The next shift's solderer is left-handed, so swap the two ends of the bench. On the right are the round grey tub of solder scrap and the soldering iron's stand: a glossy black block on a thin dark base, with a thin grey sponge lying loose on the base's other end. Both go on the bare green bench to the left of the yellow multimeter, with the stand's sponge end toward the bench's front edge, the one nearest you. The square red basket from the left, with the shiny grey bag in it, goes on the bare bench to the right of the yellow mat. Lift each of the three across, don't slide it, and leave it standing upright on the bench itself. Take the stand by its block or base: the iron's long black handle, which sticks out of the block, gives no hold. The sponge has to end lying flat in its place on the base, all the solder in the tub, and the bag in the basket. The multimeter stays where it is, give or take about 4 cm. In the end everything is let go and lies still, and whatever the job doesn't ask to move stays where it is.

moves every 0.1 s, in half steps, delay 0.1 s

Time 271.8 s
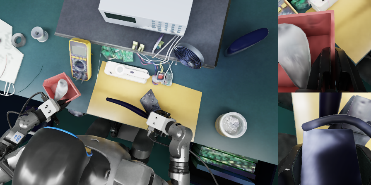C583 R494703241442579521531498595056e516660186 L416687255561567542543515411005e375630203

R476512504495458505490 L564514462496542499496
R481514505495458504490 L556522470494542500496e483508561
R483514507495458504490e529490559 L548528472492540500496e486510570
R487526506494458502490e528488563 L542532478492538500496
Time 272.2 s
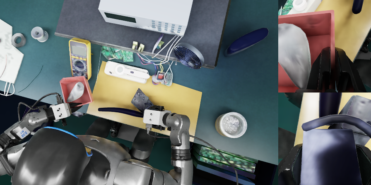C583 R490704243438578506507498600056e519660194 L426689253570568524519516403005e373632212

R485534504492462502490 L538534481494536500496
R484528500493478506490 L538538481492538500496
R495516497495492504490 L536540480490538501496
R501506496e510486508 L524548473486526502496
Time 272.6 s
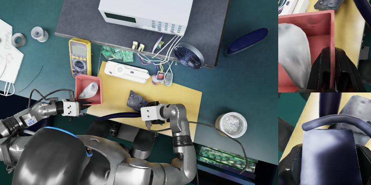C583 R489709243438578493489501599056e522659202 L435693255575566506491520402005e373637225

Re515484508 L509554466484514502496
L501554466485508504496
R495498505499504504490 L502540477490508503496
R504498505 L503532481492508502496
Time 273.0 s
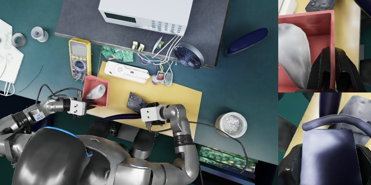C583 R488709243438578492488501599056e523658203 L436699253574567500486515402005e374644227

R504498505 L505526482494506502496
R503498503 L508522483494506500496
Re512484507 L508520483494504500496
Re512484507 L506520484494504500496
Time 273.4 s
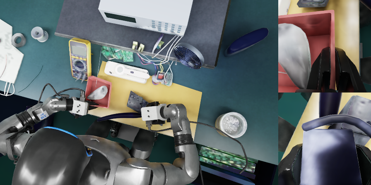C583 R489709244438578493490501599056e523657203 L436703253573568497483514403005e375648228

L506518484496504499496
R495502497 L506512486495504497496
L506506484
L506502484
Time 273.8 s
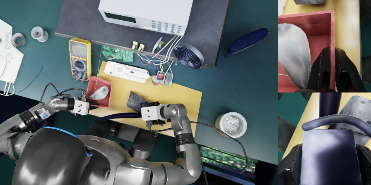C583 R489709243437578493490501599056e524656204 L436704253573568496481514403005e375649228

L506502486
L506504486
L506504486
L505502488
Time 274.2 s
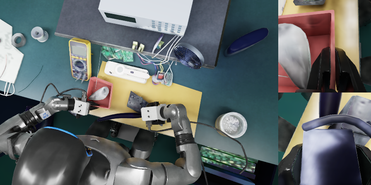C583 R489709243437578493490501599056e524656204 L437705252574568495481513403005e375650227

L502500493
L503500495
L501500496
hold
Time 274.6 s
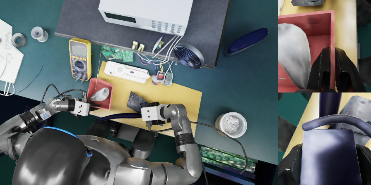C583 R489709243437578493490501599056e524656204 L437705251574567494481512403005e375650227

hold
hold
hold
R500506500 L500504500
R500514500 L501510502
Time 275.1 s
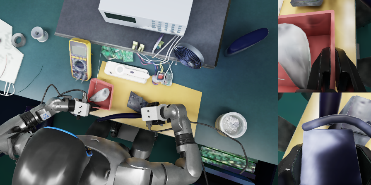C583 R489709243437578493490501599056e524656204 L437705251574567494481512403005e376650227

R500518500 L501514502
R498520501 L499514502
R498518501 L498512501
R498518501 L498512501
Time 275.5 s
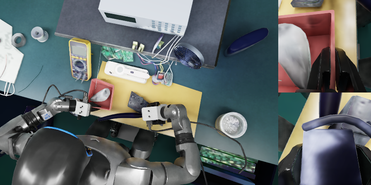C583 R489712243437578493490501600056e523657204 L437707251574567494481512403005e376652227

R498516499 L499510502
R498516501 L499510502
R498510501500498500527 L499508502501500502523
R498506501500498500527 L501504502501500502523
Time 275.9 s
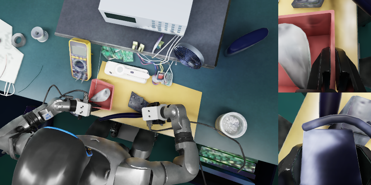C583 R489714243437577493490501599060e523658205 L437708251574567494481512403010e376653227

R499506498499500498522 L498502501501500502516
R500508494498502499505 L498504501
R498506494
R500506492 L498504501
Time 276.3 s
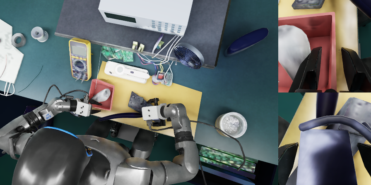C583 R489714244437577494489500599081e523658205 L438708251574567494480513403026e377653227

R500506494
R501488496 L498498501
R499470498 L500492500
R500440500 L499482498
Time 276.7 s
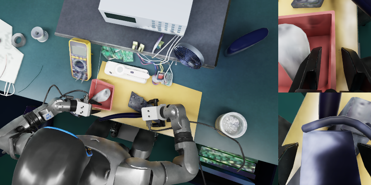C583 R489712243438578493489501599081e523657204 L437708251573568494480513403026e376652227

R501422502 L499474498
R501438502 L499478498
R505460505501512504500 L502470499
R516476504499520504500e514470484 L501464498
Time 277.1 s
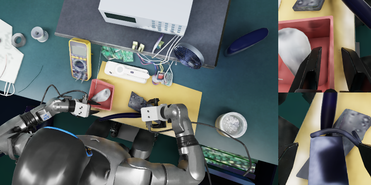C583 R489703243437578494491501600081e526652202 L437705250573568494480513403026e375649227

R532480504501532502500e513464473 L504458499499496498500
R539484506501540504500 L507460502499494498500
R543488505502546506495 L509470510498492499500
R549486513503548503495 L511478516498490501500
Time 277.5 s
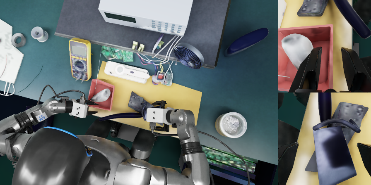C583 R496701242436577508516502599079e528647196 L437698251573568496483512402026e374645228

R551486513504548501495 L512488522496486501506
R553488512504550501500 L513490525497484503506
R553486512504548501500 L514492529495480504507
R554486514504548501500 L514494529493478504500
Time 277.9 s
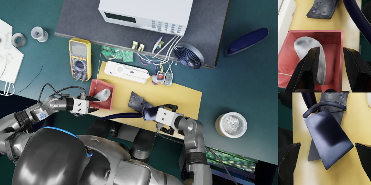C583 R504700243441576527543502590075e528643190 L440696256572569502492511401034e375646230

R556486514504548501495 L516494529491478505505
R557488509504550501495 L514496529491478505500
R558488509504550501495 L514496529491478505506
R558488509504548501500 L514496529491478505505
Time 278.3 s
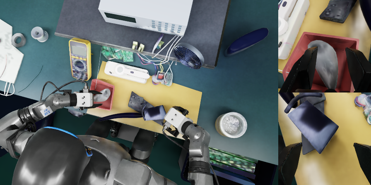C583 R512699244449576541565502576070e526641185 L443695261570571508504508400040e377650233

R557486509504548501500 L518496528491478505507
R558488507502550501500 L518498526491478505505
R556488507502550501495e485508477 L522498521491480505507
R555488506504548501495e483510478 L526500518491480507505
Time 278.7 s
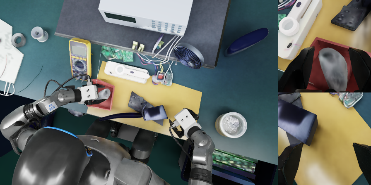C583 R522697245464574557586501552066e524641181 L448693267568572515518504402050e382657239

R557490503504548499500 L536500511491484505508
R558490501502548499500 L540504503491486505506e548536539
R556490499502550499500 L546506494493490504508e553536535
R557490497502550499500 L550510486493494504505
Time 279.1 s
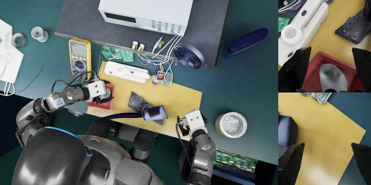C583 R531696246483573566597500525064e522642178 L457693267566573518525500403059e391664244

R561492494502548499493 L552510477495498504506
R565494488502548499493 L549510474
R569496481502550499493 L548510470499504502506
R574498475500550500500 L547510468501506502500e545514513
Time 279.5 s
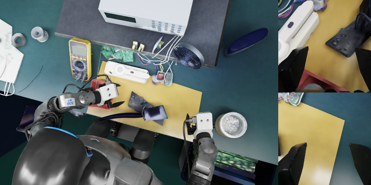C583 R540696245499572569600500501057e520644177 L466694263566573516525498403066e401669246

R576500469500550500494 L549508468502508501505e541510512
R579500464500550500500 L554506462499510498500
R583500461500550500494 L555506460499510498500
R586500458499548498500 L552508463500510500500
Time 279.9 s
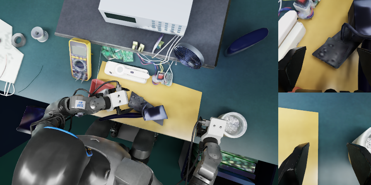C583 R553696240518573566596501472050e519646176 L475695257567573513520498402070e408672247

R560500469499532498500 L533504478502506499500
R559500467499534498500e497516505 L530506481504506499505
R569500463500540500500e499518511 L541504474503506497505e529498509
R556500468499532498500 L536500480501506498500e524496512
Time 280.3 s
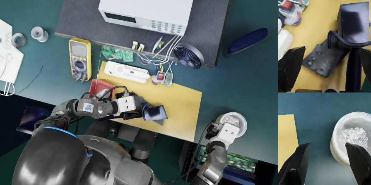C583 R563697236532572561588502452048e519648177 L481697253568573511517500401075e414674246

R554500464498530499492 L535500476499506498500
R553500467498530499492 L534500474499506498500
R557500466498532499500 L536500473501506496500
R538498473498520499500 L523500487
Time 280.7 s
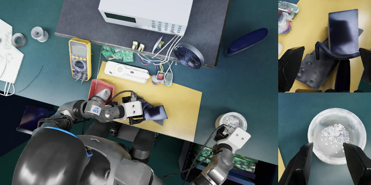C583 R572698231542573554578501438040e519650179 L486698248568573508513498401075e418674246

R533496476499516498500 L520498490503504497506
R532494481499516498500 L522494490501504498506
R533492483499516498500 L523494487
R529492484499514498500 L520496490
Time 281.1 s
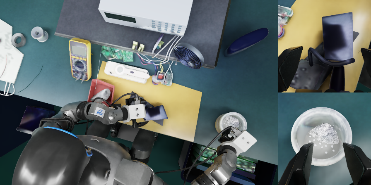C583 R576699228546574549572501431040e520651181 L489698246569572507512498401080e421674246

R525494485499512498500 L517498493503504497500e511494509
R523492487499512496500 L515496494e509494510
R523492487499510496500 L514494492
R522492488499510498500 L515494488
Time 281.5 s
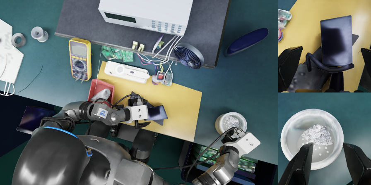C583 R579699227549573547568501427040e520651182 L491699246569572508511500401080e422674247

R522492488499510498500 L516494489
R516490491499506498500 L512494492
R512490492 L509494495
R509490493 L508492498
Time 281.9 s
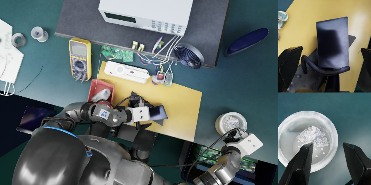C583 R580700225550574545566501425040e521651183 L492699245569572507511499401080e423674246

R509490495 L508492498
R507490496 L507492496
R507492496 L508492498
R506492498 L506494498
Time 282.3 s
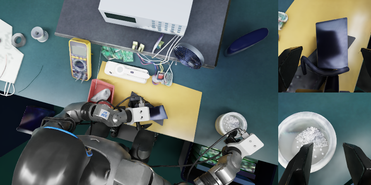C583 R581699225551573545566501425040e521651183 L492698245570572507511500401080e423674246

R504496499 L504494499
hold
hold
hold
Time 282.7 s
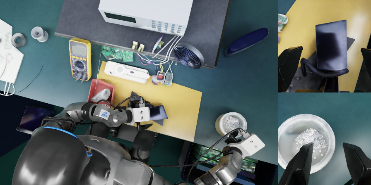C583 R581698225551573545565501424040e521651183 L493698244570571507511500401080e424674246

hold
R505510503 L504510499
R508520506 L506522500
R515540508 L513544503
R519554507 L516560504
R517556502 L516558504502496499500
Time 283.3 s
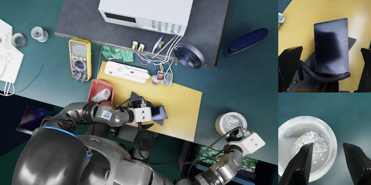C583 R584703228551572547565503424040e522652187 L494704244570571507511499401080e423674246

R514552498494500500500 L512550505
R505544496494498500500 L509536502
R503536495494498500500 L506526498
R498524494494498502460 L503516497500500500460
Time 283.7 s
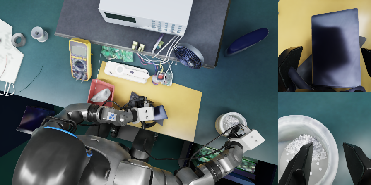C583 R587709228552572545565501424033e524654194 L496711245570571509512500401073e424674245

R496516499496498501460 L501508498498500501460
R494512500496498501475 L499504498498500501460
R494510500496498501488 L500502500500498500460
R492510500496498501488 L500502500500498500460
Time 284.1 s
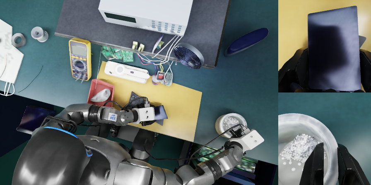C583 R587709228552572545565501424013e524655195 L497711244570571508511500401055e424674245

R492510500496498501488 L498504501500498500460
R492504500 L500492500
R494498500 L500482500
R494484500 L498458499
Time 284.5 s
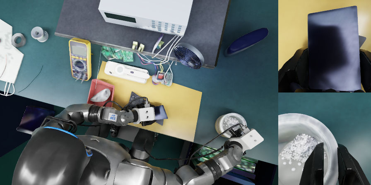C583 R586710228552573545566499424013e524654194 L496711245569572509512500401055e424674245

R498470501 L502434499
R501456504 L510414497
R507444511 L512410497498502494490
R508450514505498496490 L508428498
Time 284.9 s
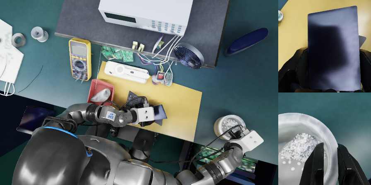C583 R585705227551575543565499424013e524653191 L496699245568573509513500401055e427674245

R505460511506500498490 L504446499
R507474509 L502468501
R506478507 L506480498
R508482508 L506486498
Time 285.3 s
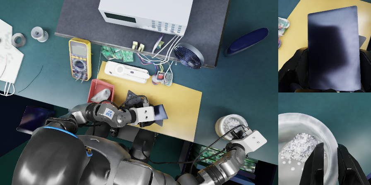C583 R585703227550575543565500424013e524652189 L495696245568573509513500401055e430673245

R508482508505500495490 L508486498500502494490
R508484506 L508486498500502494490
R508484508 L508486498500502494490
R505488505 L508490498
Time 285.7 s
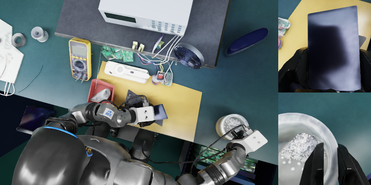C583 R586702228551574544565500424013e524651189 L496695245568572509512500401055e430673245

R505492503 L506494498
R503494503 L504496499
hold
hold
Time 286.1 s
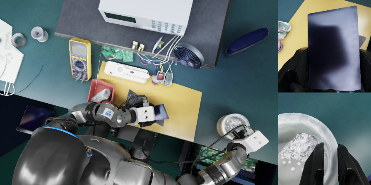C583 R586701228552573544565500424013e524651189 L496694245570571509512500401055e429673246

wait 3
R495500504500496500490 L491494511
R487500506500494500490 L482490524
R476500511500490500490 L462484542500496500490
R467500517501488502490 L448484554500492500490
R465504516501490504490 L447484550500492500490e449484533
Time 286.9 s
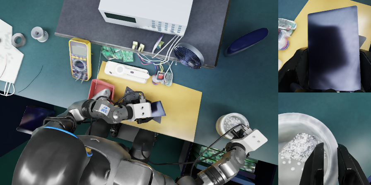C583 R583700230550573548570499429013e523651187 L490692252569572510514500401055e424671249

R459506517499488504490 L444486546500488500490e442482530
R454504521501486504490 L442486545499484498490
R448504523501484502490 L440484547497482497490
R463504516501490502490 L458490536499486496490
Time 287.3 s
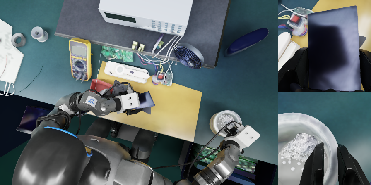C583 R576700233546573551575499434013e522651184 L481690259568572515521500402055e415669252

R461502517501490502490 L452492536499486498490
R455504519501488502490 L442494539499482498490e434480502
R446504523501484504490 L427496553502476499490e422472496
R461506515499488504490 L452494538499482498490
